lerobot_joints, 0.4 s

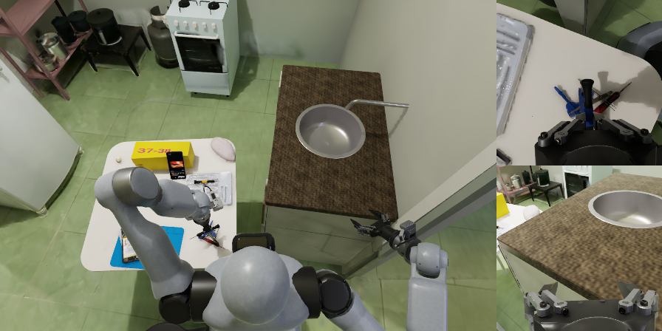R joints -132 50 109 123 51 -34 -56, 294 -435 242, 74 34 -58, 41 -91 -1, 90. L joints 100 72 -41 -127 -106 25 6, 313 191 83, 0 0 -100, -92 -38 0, 11. Camera -110 8 1317, 52 -1 -85, -4 -100 -2
{"right_j1.pos": -131.6, "right_j2.pos": 50.3, "right_j3.pos": 108.7, "right_j4.pos": 122.7, "right_j5.pos": 51.4, "right_j6.pos": -34.5, "right_j7.pos": -55.8, "right_grip.pos": 100, "left_j1.pos": 100.4, "left_j2.pos": 71.9, "left_j3.pos": -41.5, "left_j4.pos": -126.8, "left_j5.pos": -105.8, "left_j6.pos": 25.0, "left_j7.pos": 5.5, "left_grip.pos": 13}

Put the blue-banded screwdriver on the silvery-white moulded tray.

{"right_j1.pos": -131.6, "right_j2.pos": 50.3, "right_j3.pos": 108.7, "right_j4.pos": 122.7, "right_j5.pos": 51.4, "right_j6.pos": -34.5, "right_j7.pos": -55.8, "right_grip.pos": 100, "left_j1.pos": 103.4, "left_j2.pos": 73.4, "left_j3.pos": -42.1, "left_j4.pos": -117.3, "left_j5.pos": -100.4, "left_j6.pos": 25.3, "left_j7.pos": 14.2, "left_grip.pos": 0}
